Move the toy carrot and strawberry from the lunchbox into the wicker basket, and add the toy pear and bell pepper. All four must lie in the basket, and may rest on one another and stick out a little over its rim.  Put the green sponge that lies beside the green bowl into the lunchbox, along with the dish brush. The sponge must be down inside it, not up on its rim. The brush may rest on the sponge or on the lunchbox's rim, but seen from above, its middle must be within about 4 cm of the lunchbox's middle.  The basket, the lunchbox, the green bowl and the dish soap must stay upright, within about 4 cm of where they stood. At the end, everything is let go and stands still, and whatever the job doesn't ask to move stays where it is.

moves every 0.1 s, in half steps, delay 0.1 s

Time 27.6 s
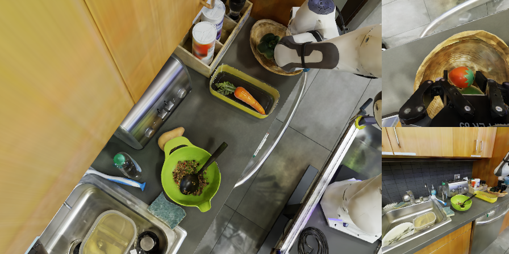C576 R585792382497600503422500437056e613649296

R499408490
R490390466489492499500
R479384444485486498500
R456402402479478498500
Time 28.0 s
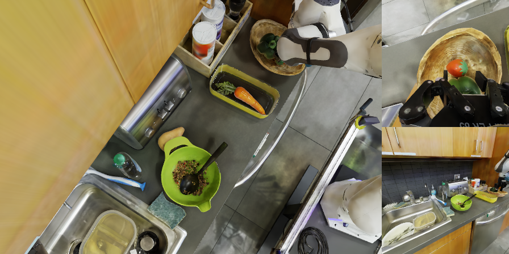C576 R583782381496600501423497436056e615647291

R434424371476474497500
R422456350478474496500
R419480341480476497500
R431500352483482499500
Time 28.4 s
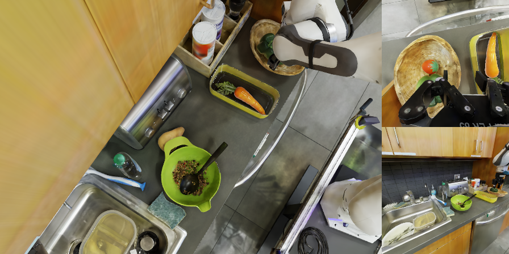C576 R570771363496599488434489426056e618642281

R444510369483486499500
R466512400487492498500
R480512425489496497500
R495506454493500498500
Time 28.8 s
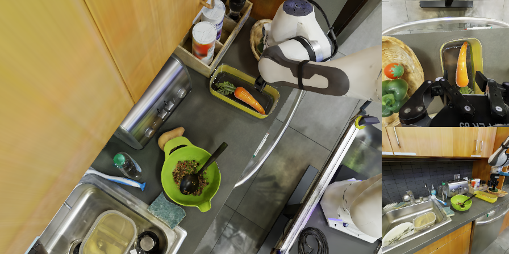C576 R562773348497598481440483422056e617641278

R502500470
R505496482
R506494484
R506494484
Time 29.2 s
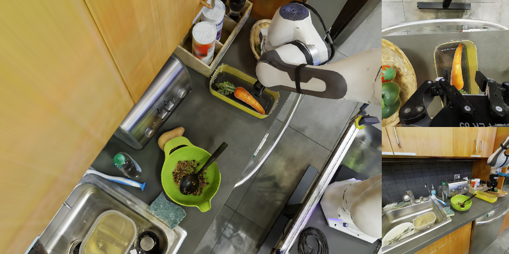C576 R561774346498598480440482422056e617641277

R506494486
R503494489
R502496493
R501498498
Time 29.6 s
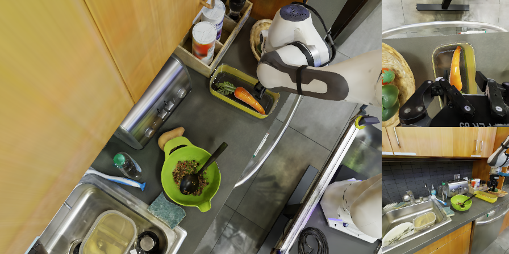C576 R562773344498598479439482422056e617641276

hold
hold
hold
hold
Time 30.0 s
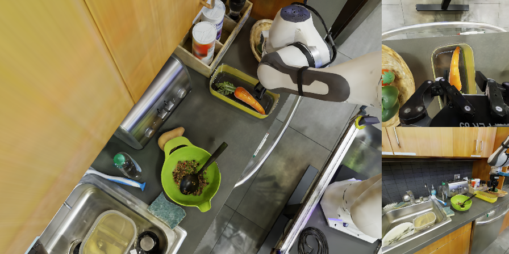C576 R562773344498598479439482423056e618641276

hold
hold
R498516501502498499477
R498530499504496499477
R496552495506494498479
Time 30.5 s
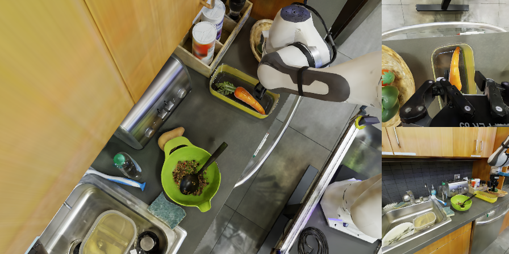C576 R562773343498598479439482423044e617641276

R494572495508492498489
R497582497508492498500
R498584499508494498500
R498574501506494498500
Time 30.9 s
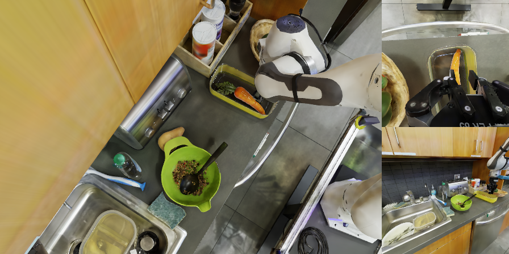C576 R562783341499598481440484422032e615642279

R497562503506494500500
R495552506504496501500
R495546506504496501500
R493542504504496501500
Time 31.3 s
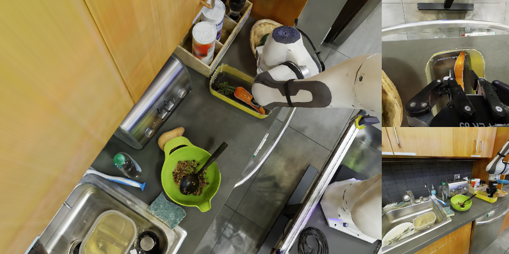C576 R562789340500598481440485421032e612644282

R493540504504496501500
R493530504503496503500
R493522504
R492514507
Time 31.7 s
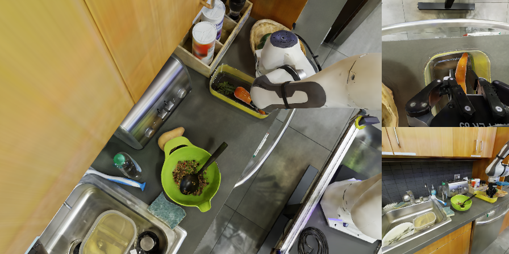C576 R562793340501598482440486421032e610645285

R492510507503496503500
R492510507503496503500
R492510507503496503500
R493508504
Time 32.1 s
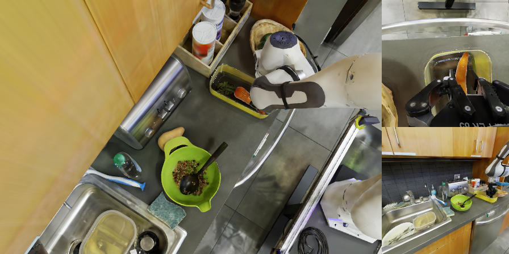C576 R562794340500598482440486421032e610645285

R497508503
R501504502
hold
hold
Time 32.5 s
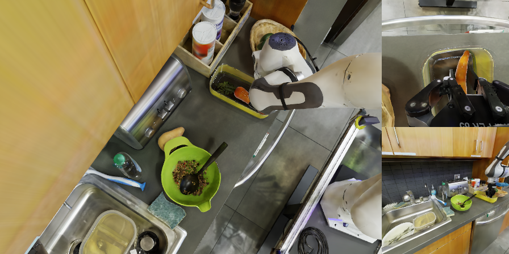C576 R561795340500599483442486420032e609646286

hold
hold
hold
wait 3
R500498500500500500468
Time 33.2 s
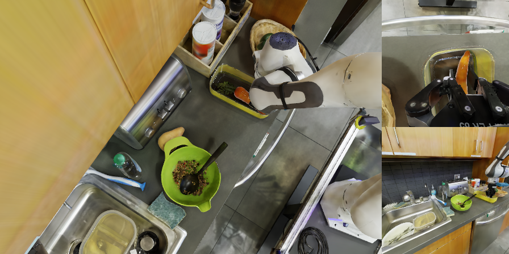C576 R561795340500599483442486420032e609646286

R500498500500500500468
R500496500500500500471
R500496500500500500479
R500496500500500500483
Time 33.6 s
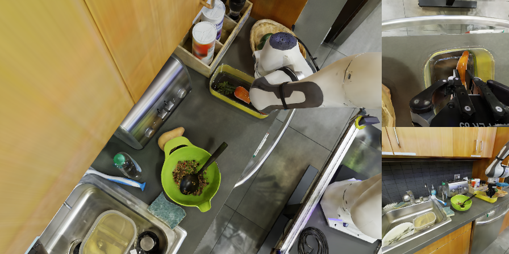C576 R561795340500599483442486420017e609645286

R500496500500500500483
R499482504500500500483
R500468506
R501446510503504503490
R504430513504508505490
R511412516510518512490
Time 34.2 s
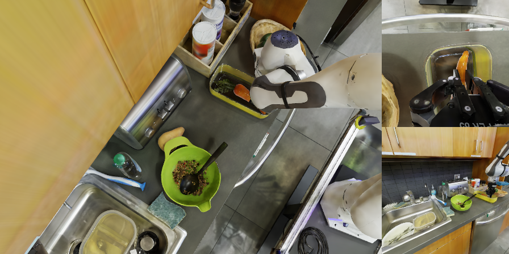C576 R560792342498599485442486420017e611644283

R518400518514528519490
R538394530518544518490
R555392546521556515490
R576400571518566505490
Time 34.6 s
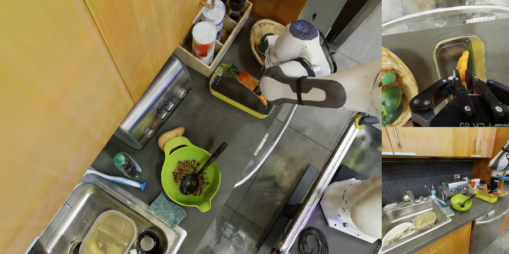C576 R562776349487599494430487430017e619640274

R590408590516574497490
R599426608510570493490
R602440618507564489490
R593490616501544489490
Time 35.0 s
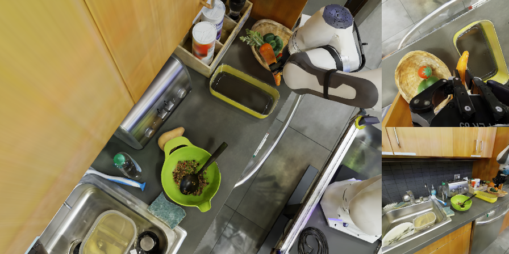C576 R575763364486599508410491458017e626639268

R584534613497526490490
R563572594496512493490
R549594579494504493490
R529588562496500495490
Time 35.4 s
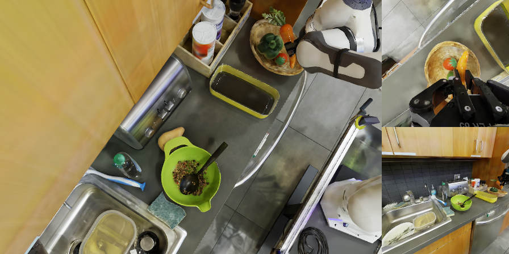C576 R586765375489599509405492468017e625639273

R517572549
R506546536
R502524527
R501512518
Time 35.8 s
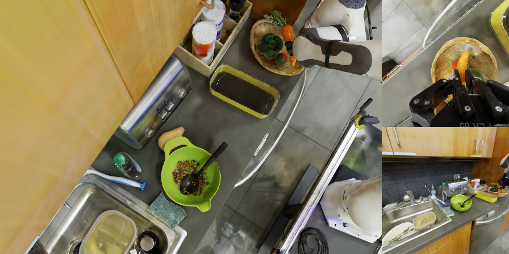C576 R589774380490599508405493469017e621642282

R503506516
R502506514
R503508511
R503508510
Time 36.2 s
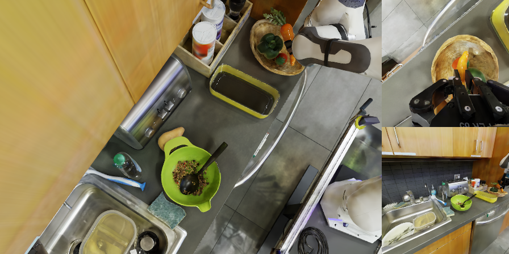C576 R589774381490599508405493468017e621642284

R502508508
R499506504
R499504502
hold
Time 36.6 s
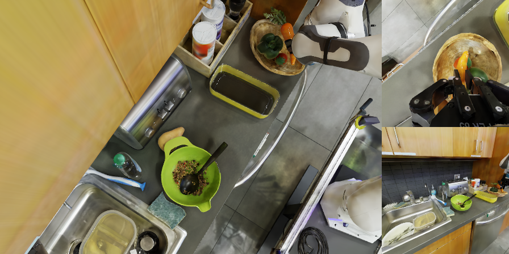C576 R590776382491599508405494468017e620643285

hold
R497498497
R497498497
R497498497
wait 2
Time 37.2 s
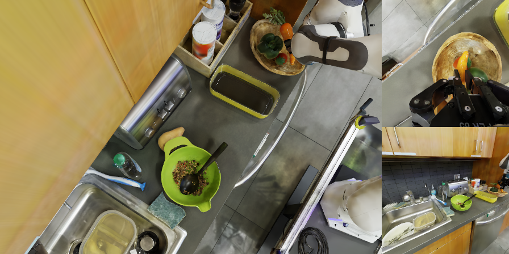C576 R589776382491599508406494468017e620643285

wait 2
R502500501501494504490
R504502505504488507490
R507508510506474515490
R513516515510462518490
R518524518511452524490
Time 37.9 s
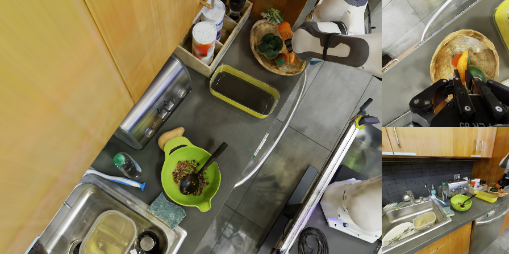C576 R588775384484598509409489461017e620643286

R519532521514444525490
R514540519513452521490
R505546517509462516490
R493550511505476509490
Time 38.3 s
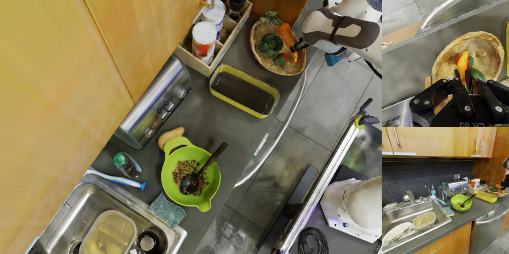C576 R592779386470595510422482440017e621644289

R485550506502486506490
R485538505501492502490
R489524505
R493512506
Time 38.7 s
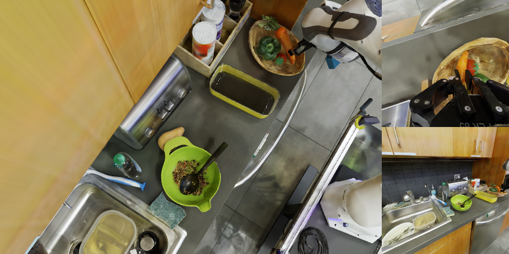C576 R591785385467594508428480434017e620647294

R496504507
R497502509
R498504507
R498504507
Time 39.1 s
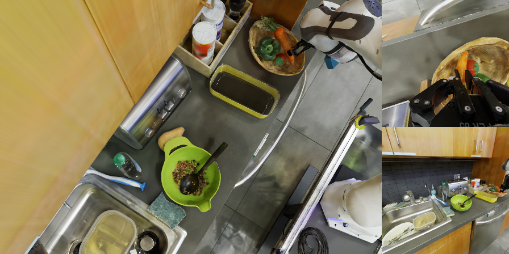C576 R590785386467594508428481433017e620647294

R499506504
R501504502
hold
hold
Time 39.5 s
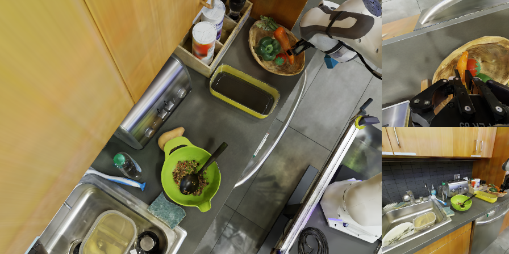C576 R590786387467594508428480433017e620647295

hold
hold
R500498500500500500515
R500498500500500500515
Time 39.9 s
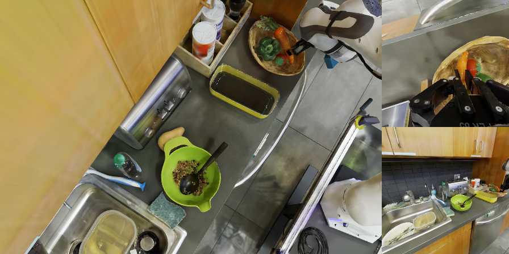C576 R590786387467594508428480433017e620647295

R500498500500500500514
R499498498500500500507
hold
hold
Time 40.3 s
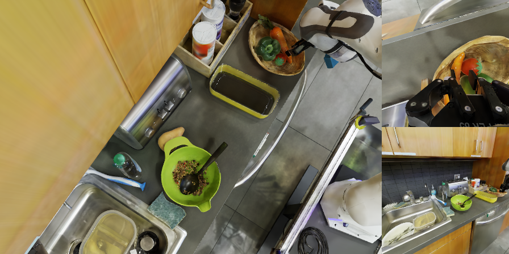C576 R590786387466594509428481433031e620647295

hold
R499498498
R502482499
R505468503
R505438503
R506412500498496501500
R481406472499484504500
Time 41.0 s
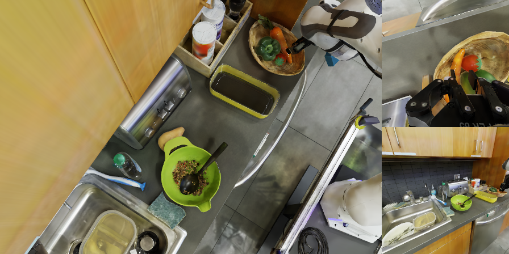C576 R590782388466594510429481432031e621646293

R455408449502472508500
R420430415505456511500
R393452388510442512500
R374470371512434513500
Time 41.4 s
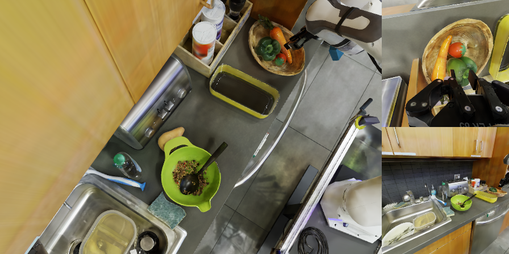C576 R582770384461592507440481422031e622643285

R366480365513430515500
R366488365513426517500
R369492370513424517500
R371496376516424518500
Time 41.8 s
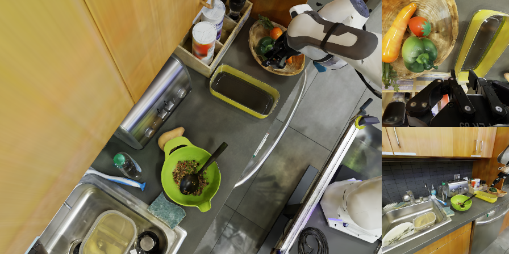C576 R560768367453588498473484405031e620641278

R370500380516424518500
R369506383516424518500
R368514385514424519500
R366522388514424519500
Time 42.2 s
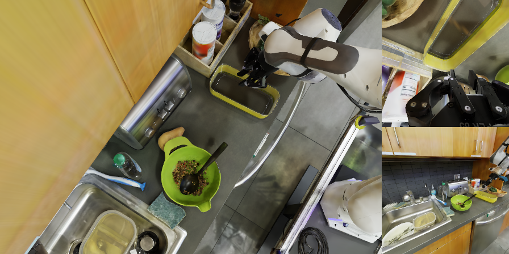C576 R540768349448584487513492401031e617641276

R362528395514424519500
R363532405511428517500
R365534411510432518500
R382532427506442515500
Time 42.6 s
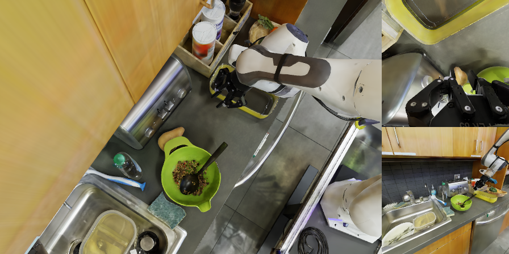C576 R518771331449582473553505415031e610643280

R399528440506452513500
R425522460503464510500
R446516474502474508500
R470512490501484504500
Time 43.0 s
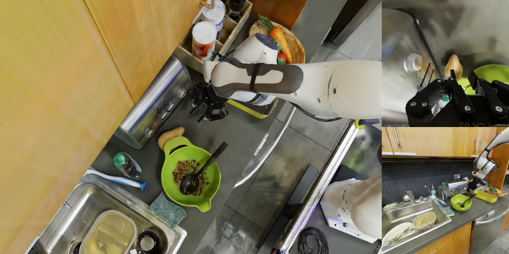C576 R506774323450580466567510427031e604646284

R486508496501490502500
R494504500500494500500
R498504499
hold
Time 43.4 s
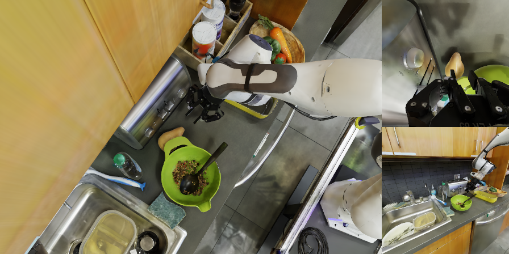C576 R503775322450579464570512430031e603648286

hold
hold
hold
hold
hold
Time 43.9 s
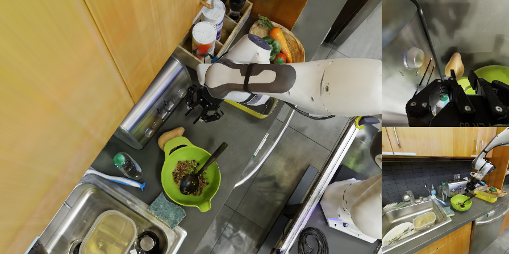C576 R503776322451579464571512431031e602648286

hold
hold
hold
hold
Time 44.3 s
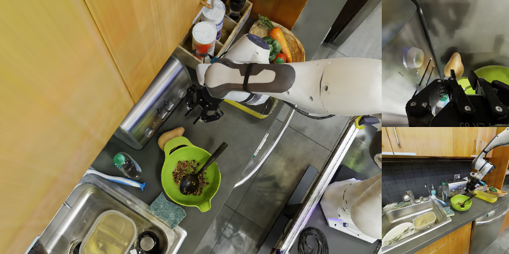C576 R503776322451579463571512431031e602648286

hold
hold
R494510493500502500533
R486524488500502500533
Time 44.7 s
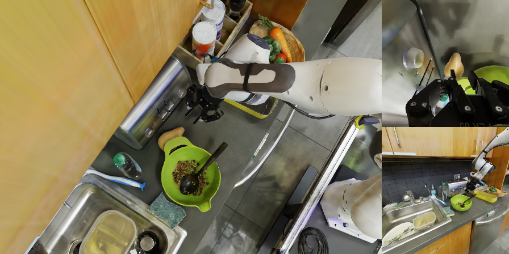C576 R503776322451579463571512431032e602648286

R475542480500502500530
R468556476502504501522
R458564477502506501513
R453566476503506503500
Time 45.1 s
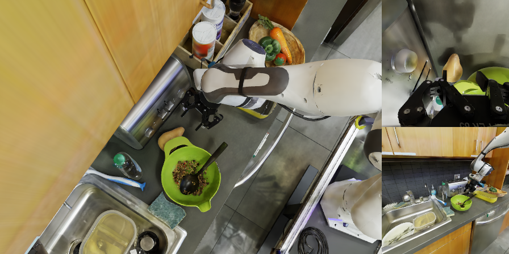C576 R501781318453580462572510431062e599650288

R454562480504504505500
R458556485504504505500
R464548490504504505500
R467542493504504505500
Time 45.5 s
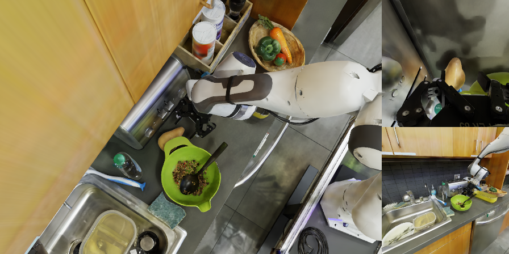C576 R496790314452580462571510430064e593655292

R469534495504504505500
R472532496504504505500
R479522498503502503500
R484514501503502503500
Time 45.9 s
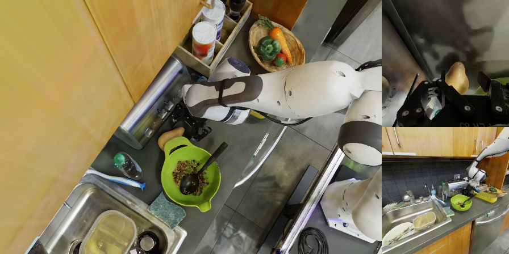C576 R493794312452579462571510430064e591657294

R489508503505502503500
R491504505505504503500
R493504504505504503500
R495504504505502503500
